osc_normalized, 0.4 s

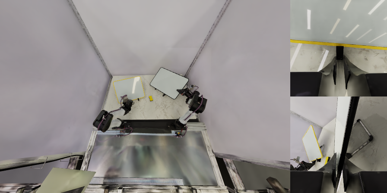R 395 -360 131, 84 55 -3, 31 -51 -80, 9. L 266 260 20, 76 30 -58, 39 -92 4, 13. Camera -165 16 949, 50 2 -86, 1 -100 -2

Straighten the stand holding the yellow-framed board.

[-0.098, 0.031, -0.071, 0.000, -0.001, -0.132, 0.91, 0.018, -0.044, 0.005, 0.010, 0.000, 0.178, 1.00]
